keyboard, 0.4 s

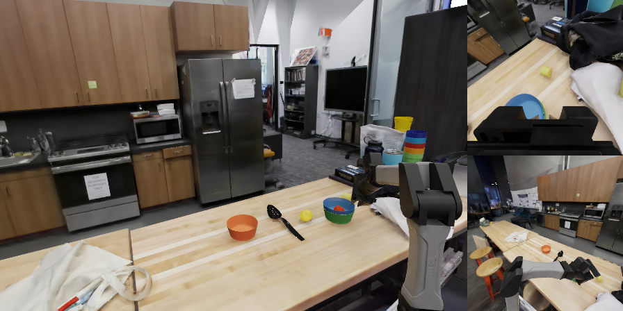R 455 501 901, 5 64 77, 94 23 -26, 22. Camera 572, -2 29 96, 100 6 0

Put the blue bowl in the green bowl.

> d5 r31 s4 k1 x2
